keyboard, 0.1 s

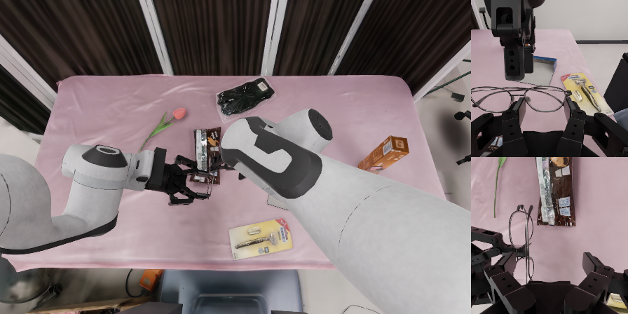R -11 701 257, -54 84 1, 84 54 -3, 85. L -76 710 224, 89 46 -3, -4 0 -100, 50. Camera 866, 2 92 40, 100 -2 0

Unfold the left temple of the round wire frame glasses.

R> a2 f4 s1 x1 L> x40
